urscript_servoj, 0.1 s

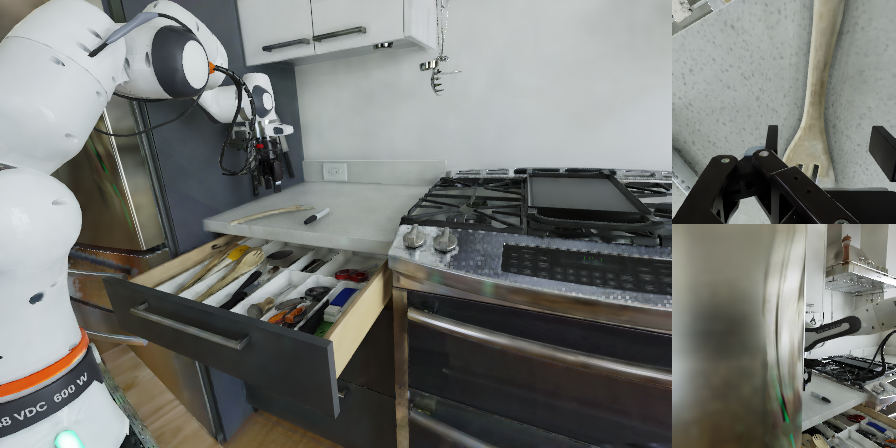R joints 21 42 12 -68 -9 111 47, 665 365 88, 2 1 -100, 26 96 1, 70. Camera 13 -510 312, 69 64 -32, 66 -75 -8
servoj([0.3628, 0.7415, 0.2144, -1.1782, -0.1614, 1.9431, 0.8223])
rq_move(53)

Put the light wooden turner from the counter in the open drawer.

servoj([0.3891, 0.7927, 0.2075, -1.0899, -0.1594, 1.8821, 0.8653])
rq_move(51)
